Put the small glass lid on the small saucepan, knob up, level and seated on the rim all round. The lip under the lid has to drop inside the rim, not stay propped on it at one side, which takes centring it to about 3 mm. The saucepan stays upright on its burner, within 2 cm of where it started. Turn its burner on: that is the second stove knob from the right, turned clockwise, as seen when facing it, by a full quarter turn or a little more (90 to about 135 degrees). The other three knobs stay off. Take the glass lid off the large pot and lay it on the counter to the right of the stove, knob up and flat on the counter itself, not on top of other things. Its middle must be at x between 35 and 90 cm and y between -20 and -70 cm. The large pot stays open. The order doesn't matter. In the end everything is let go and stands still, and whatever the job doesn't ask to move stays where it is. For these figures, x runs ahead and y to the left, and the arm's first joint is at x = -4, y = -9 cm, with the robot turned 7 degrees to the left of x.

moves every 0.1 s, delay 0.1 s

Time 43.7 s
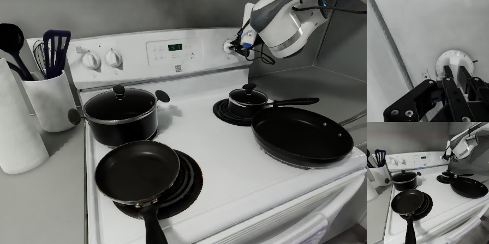C533 R548548471451544575515420558017e634489340

R497500501
R497500501
R497500501
R497500501501500500540
R497499501501500500540
R497499501501500500540
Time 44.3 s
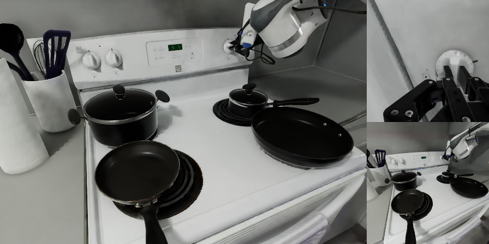C533 R547548471450544575516420558025e634489340

R501500501501500499540
R510495492501500498532
R517489482501500498524
R518485469502497494515
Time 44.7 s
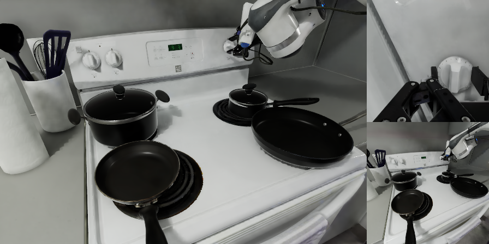C533 R546547471449543575517420558060e634488340

R517484457503493489507
R507488451505487483500
R499493449506484479500
R492500450506481476500
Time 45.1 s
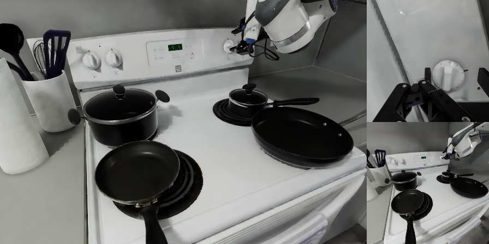C533 R545542462446544572507417555067e637483336

R489503453506480475500
R489504457506480474500
R489503460506481474500
R490502462507481474500
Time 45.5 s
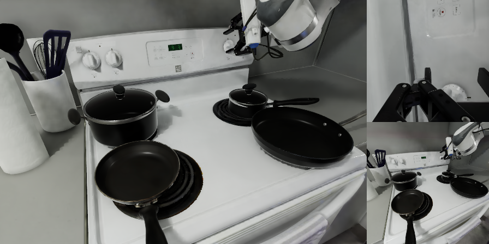C533 R535542451442551564480415549067e634478329

R491500463507481475500
R492500464507481475500
R493501465507482475500
R493501465507482475500
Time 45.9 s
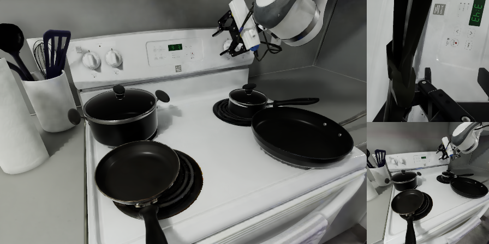C533 R526542442442559556454419537067e629475322

R492501465506482475500
R490501465506483476500
R488500467507484477500
R484500469508486479500
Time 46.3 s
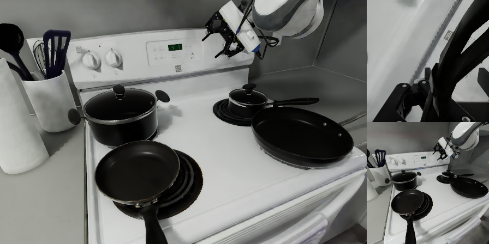C533 R518543431445567550432429520067e625473317

R482502471509488481500
R480503473510490483500
R478504474511491485500
R477505477511492486500
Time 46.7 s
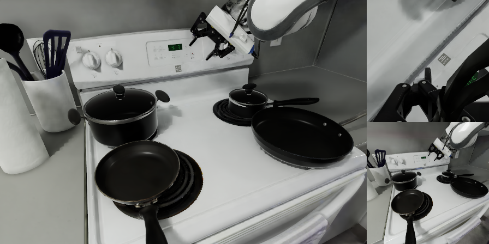C533 R507543421449570549421439503067e621473314

R475506479511493486500
R474507481511493486500
R473506482512493487500
R472506483512493487500
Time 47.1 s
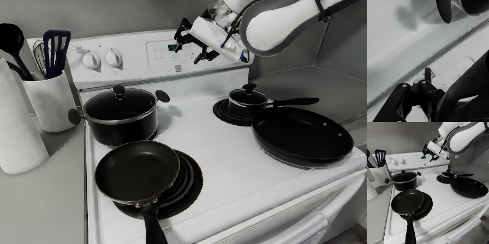C533 R496545412451570552415449490067e616475311

R472506484512493487500
R471505485513494487500
R471504485513494487500
R470504485513494487500
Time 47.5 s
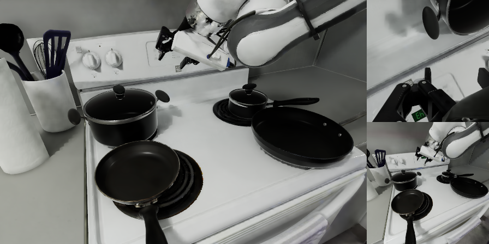C533 R484547404454569555411460477067e609478309

R470504486514493488500
R469503487514493488500
R469504487514493488500
R469503487514493488500
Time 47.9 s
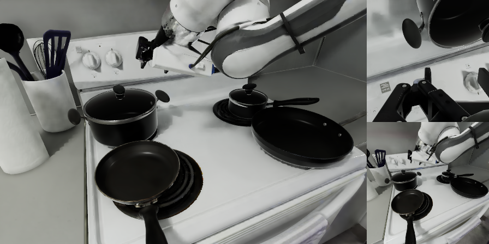C533 R473549396455568558411472465067e602482307

R469503487515493488500
R480501495512496490500
R482500498511496490500
R485499500511496491500
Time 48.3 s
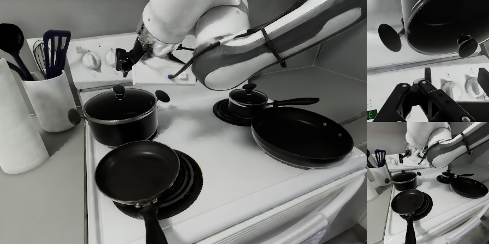C533 R463551389457566561412482457067e596486305

R486498500511496491500
R490499502510496492500
R492499502509497492500
R495498504509497493500
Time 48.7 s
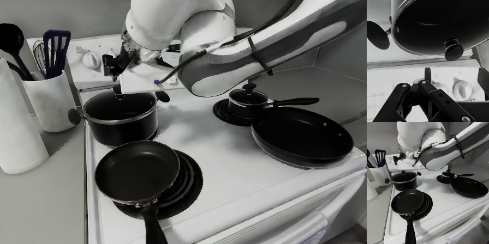C533 R457551386457565563413488453067e592490304

R496497505508498493500
R498497505508498493500
R498497505507498493500
R499497504507498494500
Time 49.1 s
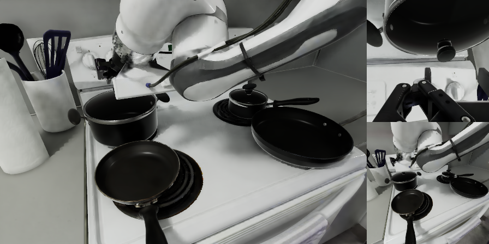C533 R454551384457564564414492450067e590492304

R499498504507498494500
R501498505507499494500
R503498506506499494500
R505497508505500495500
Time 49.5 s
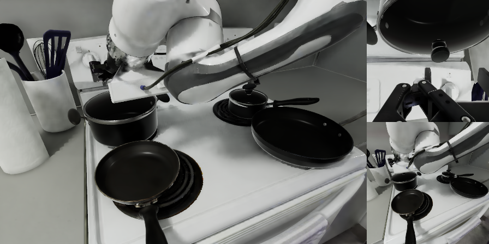C533 R452552383457563565414494449067e589494303

R507496509505500495500
R508496509505500496500
R508497508505500496500
R507497507504500497500
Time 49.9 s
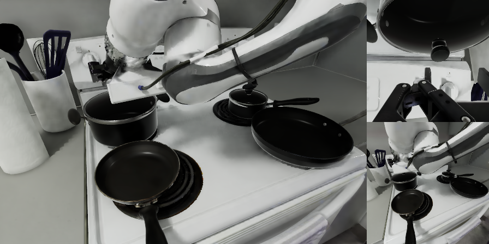C533 R452551384458562566414497449067e588494303

R506498504502500497500
R504499501
R503498499
R502498499
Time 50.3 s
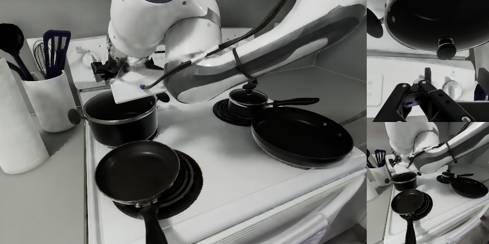C533 R453551385460562568414500449067e588494303

R501498499
R502499499
R502499499
hold
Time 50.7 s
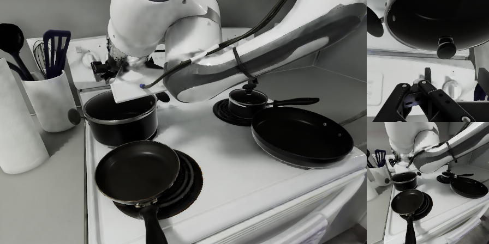C533 R453551385460562568414501449067e588494303

hold
R501502499
R501502499
R501502499
R497511506498497499500
R493519513496495498500
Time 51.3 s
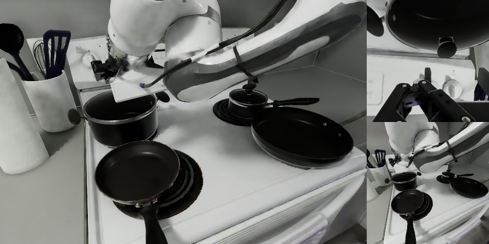C533 R453551386460562568414501448067e588495304

R488525519495494498500
R484528522495494500500
R479525522496495502500
R478519517497495503500
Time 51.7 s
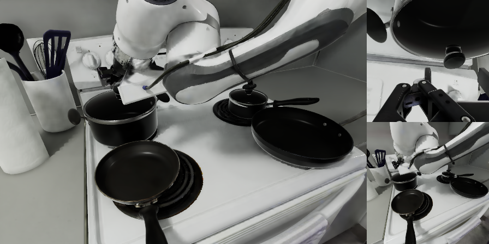C533 R454557390461566564416504445067e588497307

R478515514498496504500
R478511512498497504500
R480510511498498504500
R481509511498498504500
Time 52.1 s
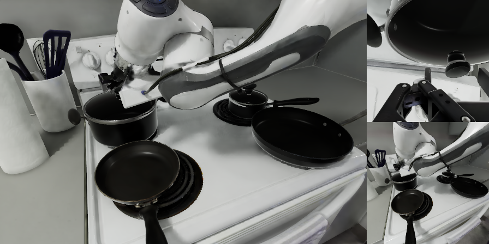C533 R451561393460566563417503444067e586502310

R483510511498498504500
R484510512499499504500
R485510512499499503500
R486508510498499503500
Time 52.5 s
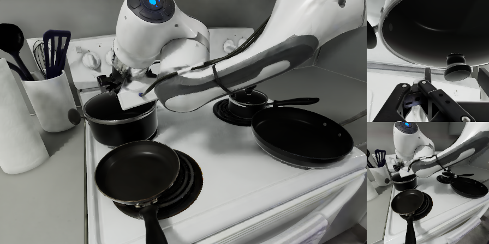C533 R450563395459566563418503443067e584506311

R487506508498499503500
R489504506498499503500
R491503505498499503500
R492503505498499503500
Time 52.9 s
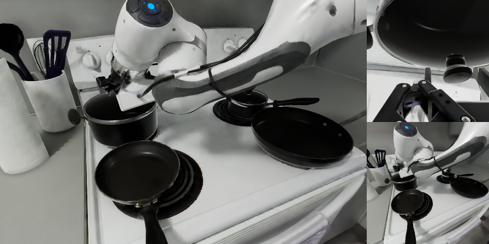C533 R448564395459566563418503443067e583508312

R492503505498499503500
R493503505
R494501503
R495500501
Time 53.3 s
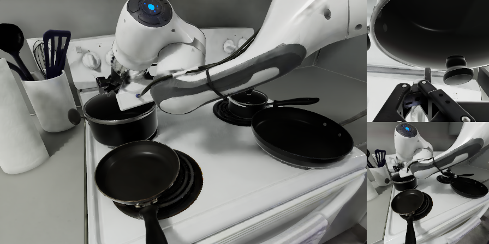C533 R447565397458567561418501443067e583510313

R496499499
R498498499
hold
hold
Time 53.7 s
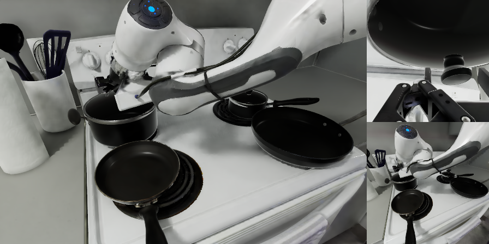C533 R446565397456566561418500442067e583512314

hold
hold
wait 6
R502500499500500499460
R502500499500500499460
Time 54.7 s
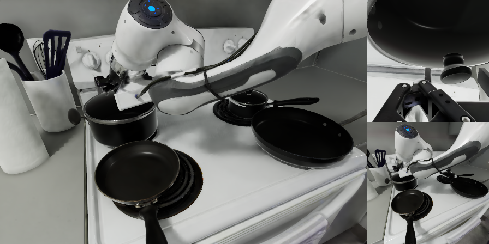C533 R446565397456566561419500442064e583512314

R502500499500500499460
R502500499500501500460
R502500499500501500460
R501500498500501500464
